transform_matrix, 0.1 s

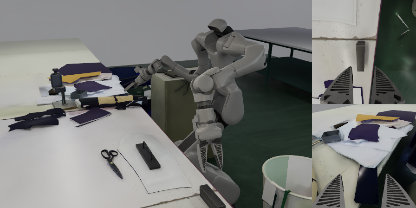R 376 -669 74, 48 -57 -66, -79 -61 -5, 117. L 414 718 155, 0 38 -92, -100 0 -1, 63. Camera 1003 1692 833, -32 -88 -34, -94 34 0
right matrix: 0.376 -0.792 0.481 0.376 -0.548 -0.608 -0.574 -0.669 0.747 -0.048 -0.663 0.074; gripper: 0.117
left matrix: 0.002 -1.000 0.004 0.414 -0.925 0.000 0.380 0.718 -0.380 -0.005 -0.925 0.155; gripper: 0.063

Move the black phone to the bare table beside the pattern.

right matrix: 0.357 -0.851 0.384 0.367 -0.581 -0.525 -0.623 -0.683 0.732 -0.001 -0.682 0.046; gripper: 0.118
left matrix: 0.002 -1.000 0.002 0.414 -0.925 0.000 0.381 0.718 -0.381 -0.003 -0.925 0.155; gripper: 0.065
